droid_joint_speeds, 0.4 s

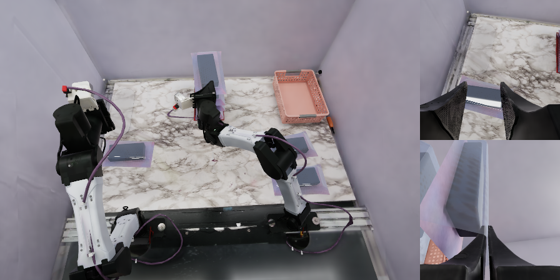R joints 45 125 87 46 40 -96, 503 11 258, 99 8 11, -11 -1 99, 2. L joints 12 54 77 -39 1 0, 285 363 370, 94 18 -30, 18 -98 0, 41. Camera -148 45 959, 49 -3 -87, -4 -100 1

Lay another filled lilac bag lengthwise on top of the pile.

[0.00, 0.00, -0.01, 0.01, 0.00, 0.00, 1.00, 0.00, 0.00, 0.00, 0.00, 0.00, 0.00, 0.51]
